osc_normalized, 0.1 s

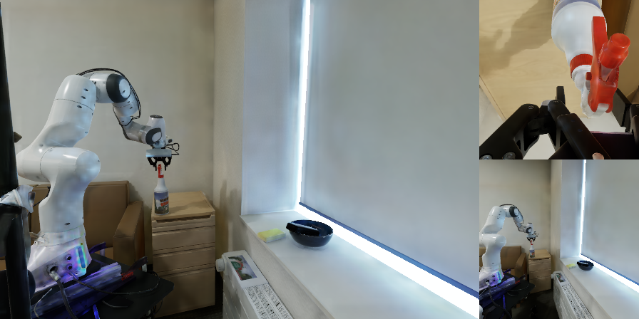R 681 266 282, 33 27 -90, -62 78 1, 52. Camera -390 -822 528, 88 45 -12, 45 -89 2

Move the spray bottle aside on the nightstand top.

[-0.003, 0.000, 0.001, 0.000, 0.000, 0.000, 0.76]
